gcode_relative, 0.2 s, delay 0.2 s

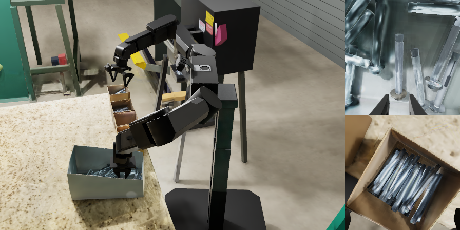R 540 -293 149, 13 23 -97, 75 -66 -5, 99. L 445 356 65, 9 -3 -100, -98 -16 -8, 18. Base. Camera 203 1555 1203, 2 -83 -56, -100 -3 0

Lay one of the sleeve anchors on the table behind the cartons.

T1 G91 G1 X-9.5 Y-1.5 Z4.9 A3.8 B-1.9 C-6.2 S99.4
T2 G91 G1 X0.4 Y-0.4 Z0.2 A0.0 B0.0 C0.0 S18.1
